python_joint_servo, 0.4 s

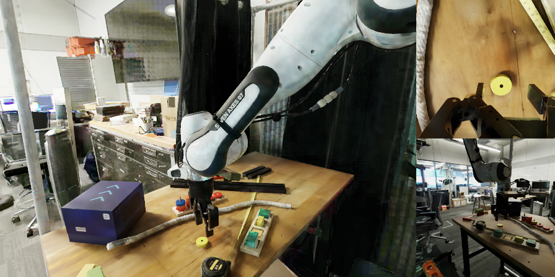R joints -10 15 20 -128 -7 139 -62, 530 93 50, -3 -1 -100, -97 24 3, 59. Camera 93 461 471, 71 -65 -25, -68 -73 -5
arm.servo_j([-0.178, 0.256, 0.350, -2.229, -0.115, 2.426, -1.077])
arm.gripper.move(0.059)

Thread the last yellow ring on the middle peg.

arm.servo_j([-0.166, 0.257, 0.353, -2.246, -0.120, 2.472, -1.065])
